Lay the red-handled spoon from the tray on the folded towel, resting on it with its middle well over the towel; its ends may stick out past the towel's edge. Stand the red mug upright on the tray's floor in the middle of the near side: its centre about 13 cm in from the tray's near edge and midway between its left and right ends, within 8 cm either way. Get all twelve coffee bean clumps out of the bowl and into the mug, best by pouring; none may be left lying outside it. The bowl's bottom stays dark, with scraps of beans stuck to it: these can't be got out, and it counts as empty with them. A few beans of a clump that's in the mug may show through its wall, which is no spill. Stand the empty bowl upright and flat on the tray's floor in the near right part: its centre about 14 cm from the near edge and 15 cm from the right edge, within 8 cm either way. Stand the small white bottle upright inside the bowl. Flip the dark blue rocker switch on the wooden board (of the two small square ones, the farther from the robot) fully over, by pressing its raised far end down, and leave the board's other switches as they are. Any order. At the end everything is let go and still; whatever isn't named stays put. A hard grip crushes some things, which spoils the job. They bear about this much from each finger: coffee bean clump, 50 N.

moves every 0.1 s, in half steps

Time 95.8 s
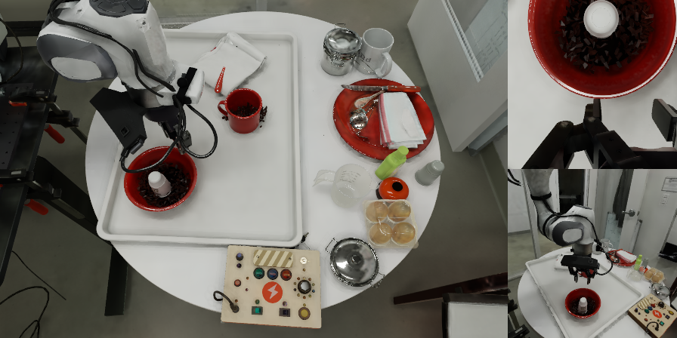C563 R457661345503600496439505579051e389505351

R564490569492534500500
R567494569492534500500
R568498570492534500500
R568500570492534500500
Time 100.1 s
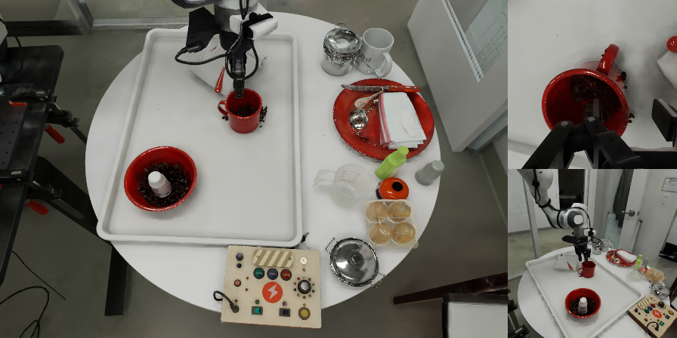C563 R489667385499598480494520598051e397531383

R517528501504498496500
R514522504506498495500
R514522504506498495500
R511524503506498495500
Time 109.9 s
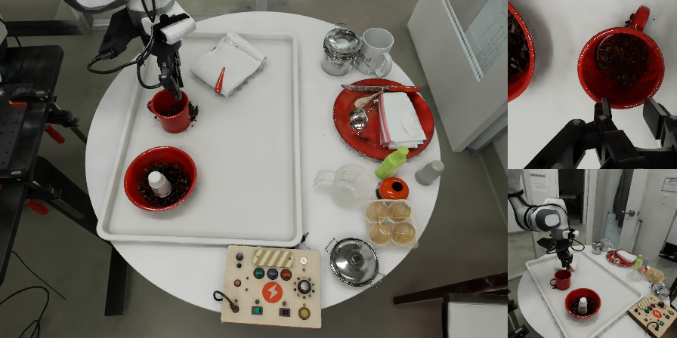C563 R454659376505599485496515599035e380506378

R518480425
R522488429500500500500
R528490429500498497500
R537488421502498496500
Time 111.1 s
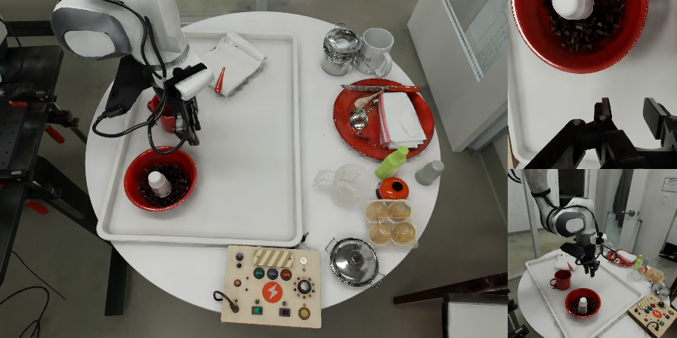C563 R468654342510599488498513599035e387505360

R547510442
R549512438503502497500
R550516436503502497500
R555518429503502497500
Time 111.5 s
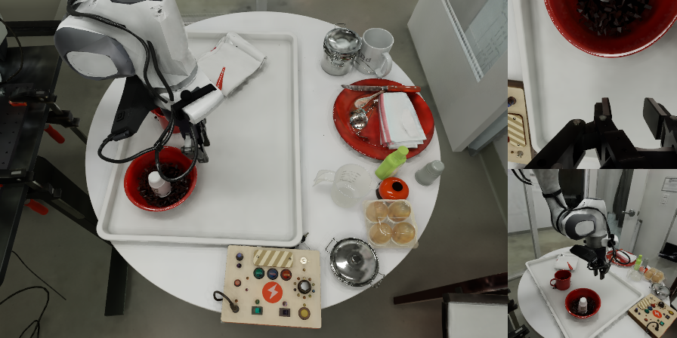C563 R474653332512599489499511599035e390507353

R547518442
R549518438503500497500
R550518436503500497500
R555518429504500496500
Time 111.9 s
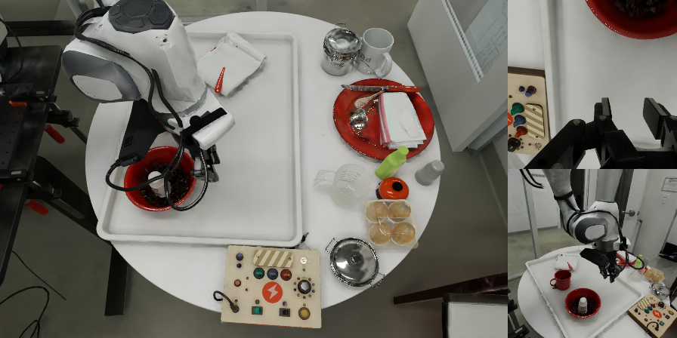C563 R480653321515598490500510599035e393509347

R547518442
R547518439504500499500
R549518438504502499500
R553518431504502499500
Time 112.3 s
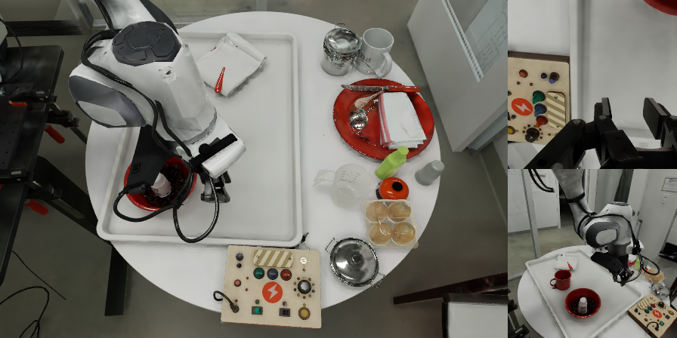C563 R486653310518598491501509600035e395512341

R544520444
R546522440506500500500
R547522439507500502500
R553522431508500500500
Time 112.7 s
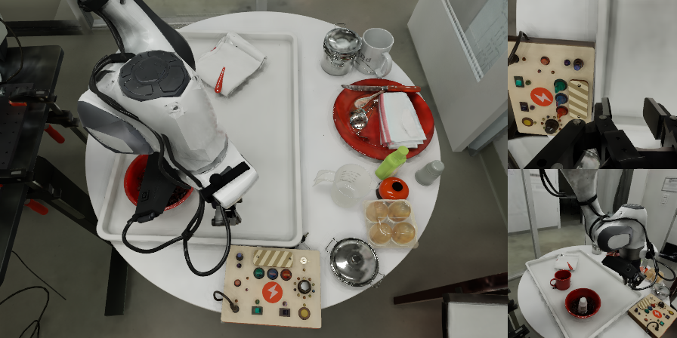C563 R491653300520598492502508600035e397516334

R546522443507500502500
R546526440506500500500
R549528440506500500500
R553530434507500499500
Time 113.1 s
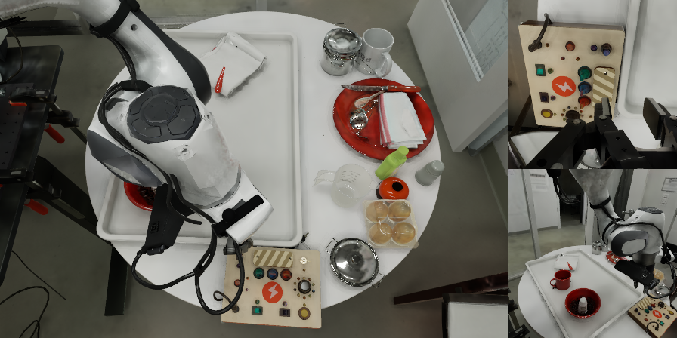C563 R497653289523597493503507600035e399520328

R546530446507500502500
R546534440507502502500
R549538438507502499500
R556540431507500499500
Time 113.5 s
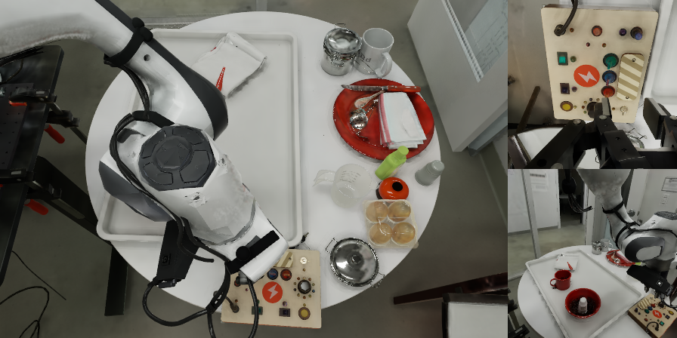C563 R502655279524597494504505600035e401527322

R547540445507500499500
R547544442507500499500
R549546440507500499500
R550546442507500499500
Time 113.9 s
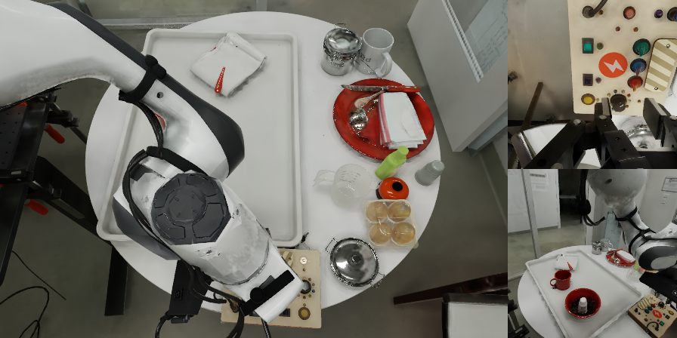C563 R508658268526596495505503600035e402535316

R546544446507500499500
R539550460506500500500
R531554475
R525556486
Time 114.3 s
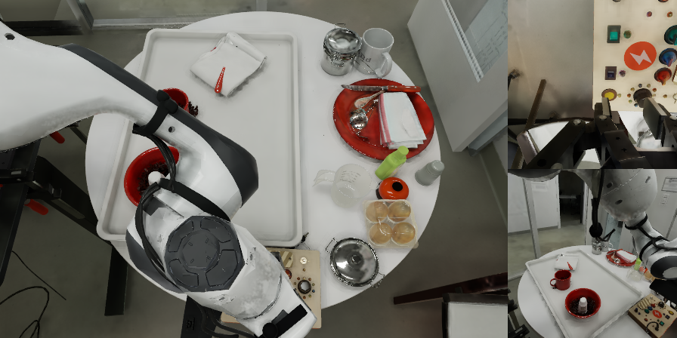C563 R512662261528596496506502600035e403544312

R522552494
R516546497
R513542496
R510538496505498503500
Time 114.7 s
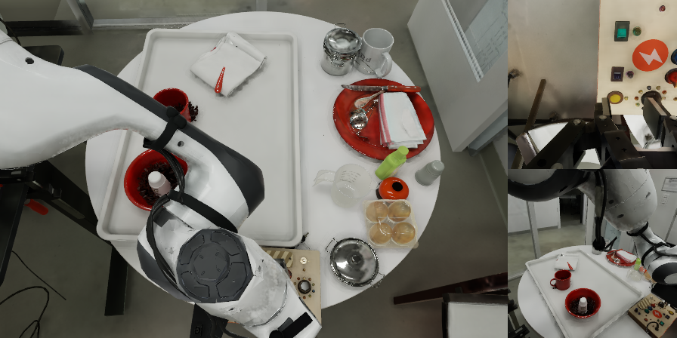C563 R514666259528596496506502600035e404550311

R509538498505498503500
R509538498
R506532500
R504528504
